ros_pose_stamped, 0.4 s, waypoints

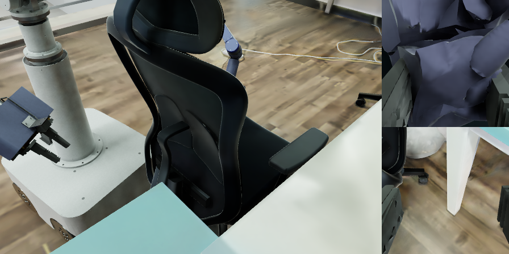R 374 -299 875, 63 34 -70, 48 -88 1, 41. L 408 359 578, 19 -67 -72, -96 -27 0, 26. Camera 906 -510 1353, -46 62 -64, 80 60 0
right_pose: {position: {x: 0.3743, y: -0.2986, z: 0.8747}, orientation: {x: -0.894, y: -0.228, z: -0.374, w: 0.092}}
right_gripper: {position: 0.0406}
left_pose: {position: {x: 0.4081, y: 0.3595, z: 0.5782}, orientation: {x: 0.739, y: -0.558, z: 0.299, w: 0.228}}
left_gripper: {position: 0.0262}

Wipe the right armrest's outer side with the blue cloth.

right_pose: {position: {x: 0.3745, y: -0.2988, z: 0.8745}, orientation: {x: -0.894, y: -0.228, z: -0.374, w: 0.092}}
right_gripper: {position: 0.0411}
left_pose: {position: {x: 0.4098, y: 0.3607, z: 0.5739}, orientation: {x: 0.741, y: -0.561, z: 0.296, w: 0.223}}
left_gripper: {position: 0.0000}
